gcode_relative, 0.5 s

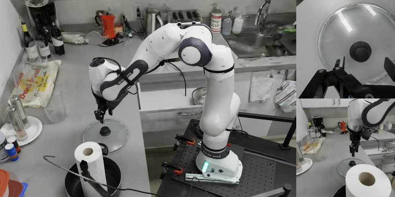R 545 50 139, -3 -2 -100, 10 100 -2, 70. Camera -77 952 1165, 31 -71 -64, -92 -40 0

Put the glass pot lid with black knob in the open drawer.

G91 G1 X0.5 Y-0.4 Z-0.2 A0.5 B0.0 C0.1 S70.1
